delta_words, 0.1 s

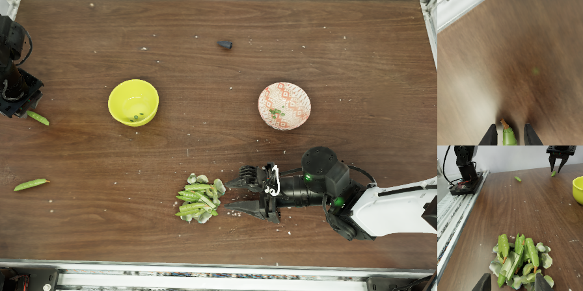R 21 647 145, -96 29 1, 4 9 100, 36. L -457 710 365, -22 98 1, 49 11 86, 22. Camera 726, -1 93 36, 100 1 0

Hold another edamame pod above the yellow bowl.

R open 1 L right 0 tipaway 0 close 5
